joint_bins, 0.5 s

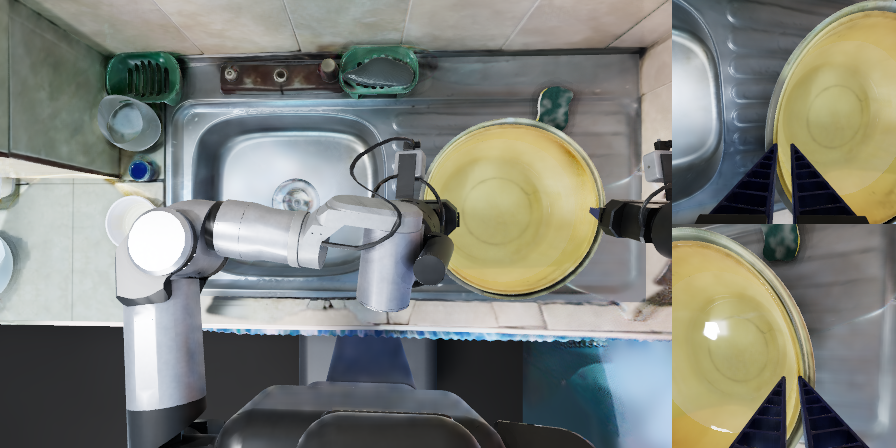R joints -40 -112 50 -108 -117 51 -82, 329 -407 243, 27 20 -94, -1 -98 -20, 14. L joints -89 28 -65 -106 67 81 -11, 332 -117 247, 27 -29 -92, -1 -95 30, 15. Camera 297 -7 1033, 1 7 -100, 0 -100 -7

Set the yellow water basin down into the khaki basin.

116 91 128 128 87 147 102 62 111 145 152 103 157 151 118 62
